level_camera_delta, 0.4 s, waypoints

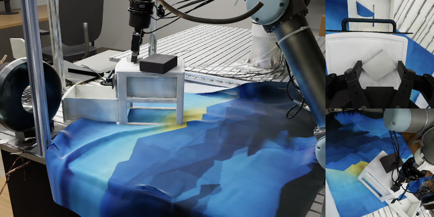R -98 349 1349, -13 99 -1, 2 1 100, 73. Camera 564, 0 37 93, 100 -1 0

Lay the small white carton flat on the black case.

R500500499501500500491
